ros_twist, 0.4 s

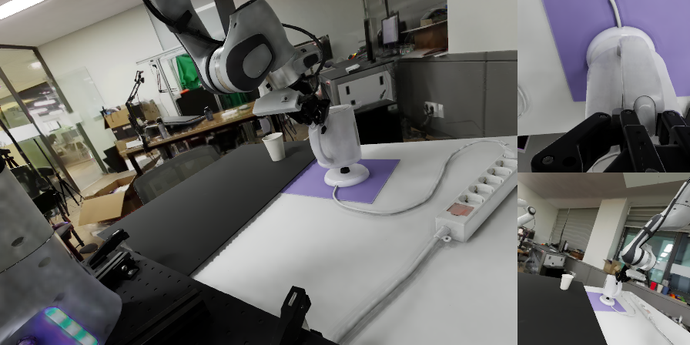R 638 -88 198, 42 -6 -90, 15 99 1, 19. Camera 26 -420 391, 66 66 -36, 58 -76 -30

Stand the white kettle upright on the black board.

twist: {linear: {x: 0.001, y: -0.001, z: 0.000}, angular: {x: 0.00, y: 0.00, z: 0.00}}
gripper: {position: 0.000}
